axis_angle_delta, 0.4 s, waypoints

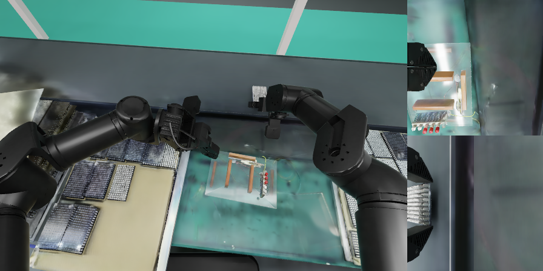R 737 -257 23, 61 -5 -79, 8 100 0, 68. L 455 -37 103, 1 -42 -91, -18 -90 41, 0. Camera 163 -4 740, 50 1 -87, 1 -100 0

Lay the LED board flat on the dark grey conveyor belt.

right position: 0.0 -0.1 -0.6; rotation: -0.13 0.44 -0.89 0.2; gripper: 4.7
left position: 0.0 0.0 0.0; rotation: -0.78 0.14 -0.60 0.1
